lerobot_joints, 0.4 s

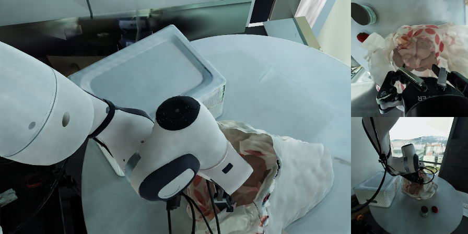R joints -6 21 -1 -128 -28 170 39, 630 -54 136, 36 -13 -92, 33 94 0, 88. Camera 435 -264 890, 13 48 -86, 96 -26 0
{"j1.pos": -5.6, "j2.pos": 20.8, "j3.pos": -0.9, "j4.pos": -128.1, "j5.pos": -27.9, "j6.pos": 169.9, "j7.pos": 39.3, "grip.pos": 100}

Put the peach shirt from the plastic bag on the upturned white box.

{"j1.pos": -3.2, "j2.pos": 30.0, "j3.pos": -3.8, "j4.pos": -121.6, "j5.pos": -29.3, "j6.pos": 172.8, "j7.pos": 41.4, "grip.pos": 100}
